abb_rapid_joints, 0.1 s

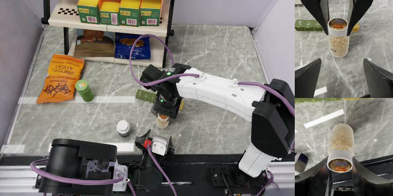R joints 49 106 78 -61 10 71, 211 -44 87, 16 -7 -99, -35 -94 1, 39. L joints -94 114 28 72 -73 -15, 136 -26 75, 94 -33 -7, -33 -94 6, 77. Camera -52 32 755, 45 -2 -89, -1 -100 2
T_ROB_R: MoveAbsJ [49.4,105.8,78.1,-60.8,9.6,70.7], vmax, fine, tool0;
T_ROB_R: g_MoveTo 38.8;
T_ROB_L: MoveAbsJ [-94.2,113.9,28.0,72.2,-73.2,-15.2], vmax, fine, tool0;
T_ROB_L: g_MoveTo 77.4;

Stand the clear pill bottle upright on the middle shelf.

T_ROB_R: MoveAbsJ [49.4,105.8,77.6,-60.3,9.6,70.7], vmax, fine, tool0;
T_ROB_R: g_MoveTo 61.6;
T_ROB_L: g_MoveTo 77.6;
